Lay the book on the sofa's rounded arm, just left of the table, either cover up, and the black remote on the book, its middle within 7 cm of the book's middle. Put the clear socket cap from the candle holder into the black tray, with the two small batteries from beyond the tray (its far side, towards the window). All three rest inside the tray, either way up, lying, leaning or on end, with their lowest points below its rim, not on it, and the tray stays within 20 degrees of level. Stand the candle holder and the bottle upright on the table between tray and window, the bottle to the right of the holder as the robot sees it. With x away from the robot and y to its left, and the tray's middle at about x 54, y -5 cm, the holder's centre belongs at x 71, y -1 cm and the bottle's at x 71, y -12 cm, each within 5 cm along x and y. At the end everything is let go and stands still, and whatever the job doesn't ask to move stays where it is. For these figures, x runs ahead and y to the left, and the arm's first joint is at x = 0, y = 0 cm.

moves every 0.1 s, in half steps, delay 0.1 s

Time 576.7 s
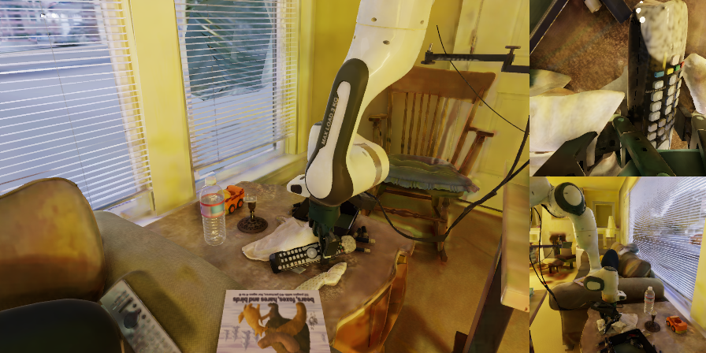C524 R534637425500600500524500403043e574474396

R500496500499498499460
R500496500
R501496499
R503496500
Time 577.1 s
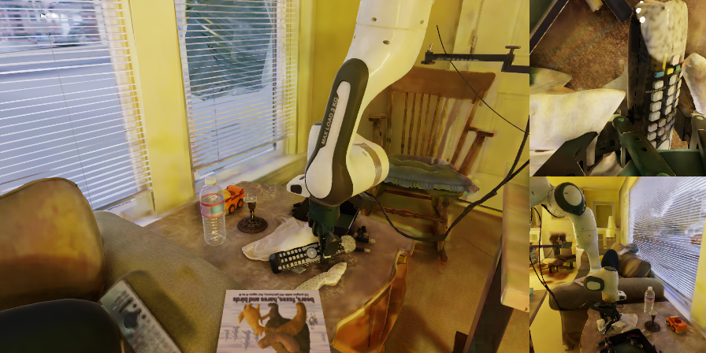C524 R533637425500600500525500403043e574473396

R503496500
R503480500
R503464500
R503438500
R505418497
R511394494
R515380489
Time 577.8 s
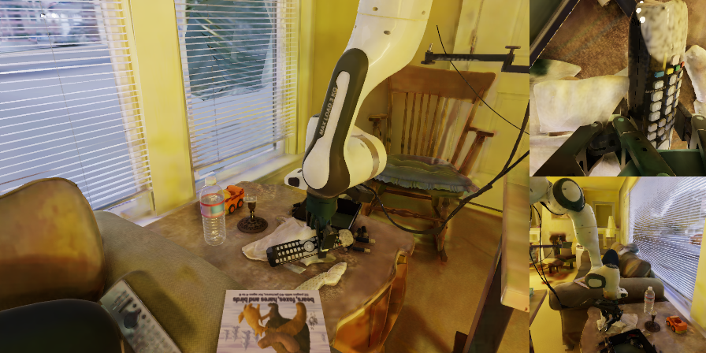C524 R531629427499600500525500403043e576466394

R519384487
R523394486
R526426486
R528454487e525452493
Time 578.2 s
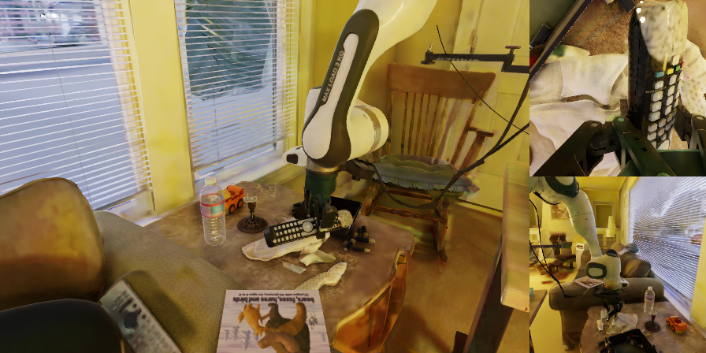C524 R530617426498600499526500403043e579458392

R526476491e517470499
R524486494
R520490496
R514488496
